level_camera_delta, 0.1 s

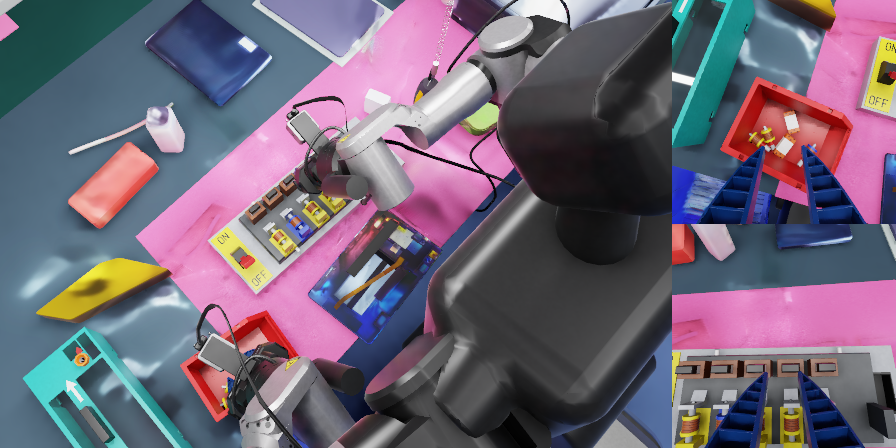R -55 1026 474, -40 82 40, 73 2 68, 30. L -158 1002 93, -47 85 24, 46 0 89, 36. Camera 1150, 0 94 33, 100 0 0

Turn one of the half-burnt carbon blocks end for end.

R477500480492500503499 L500500500500500500501
